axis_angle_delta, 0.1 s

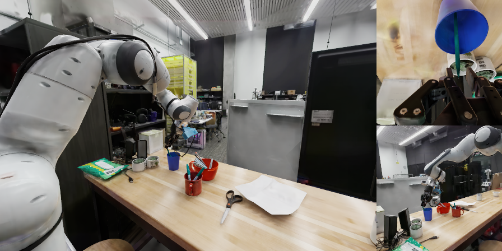R 644 189 142, -5 51 -86, -100 -10 0, 29. Camera -35 -407 447, 82 54 -19, 55 -84 -1

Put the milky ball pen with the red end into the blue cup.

position: -0.2 0.0 0.5; rotation: 0.05 -0.20 -0.98 0.1; gripper: 2.8
